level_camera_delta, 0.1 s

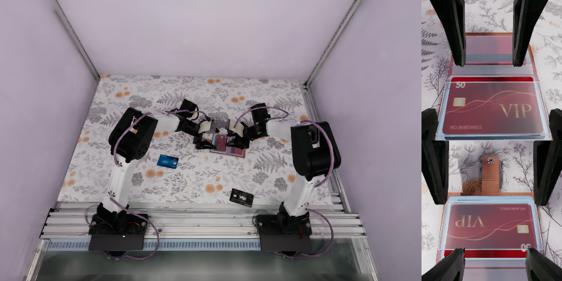R 116 804 461, -69 71 13, 17 -1 99, 48. L 54 814 469, 87 46 -16, -17 -1 -99, 86. Camera 850, 4 87 49, 100 -4 0

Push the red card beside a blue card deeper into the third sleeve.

R496511498497499499501 L501510502500498502501
